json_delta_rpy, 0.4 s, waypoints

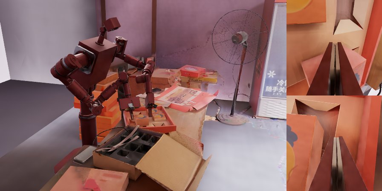R 349 -165 84, 36 -41 -84, -78 -62 -3, 0. L 450 -75 83, 25 -55 -80, 41 -69 60, 0. Camera 977 -1679 846, -32 88 -34, 94 34 0

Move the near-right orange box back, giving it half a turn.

{"right": {"position": {"x": -0.7, "y": 5.5, "z": 0.9}, "rotation": {"roll": -0.1, "pitch": -0.2, "yaw": -3.2}}, "left": {"position": {"x": -0.1, "y": -3.7, "z": 0.3}, "rotation": {"roll": 0.2, "pitch": -0.1, "yaw": 0.0}}}
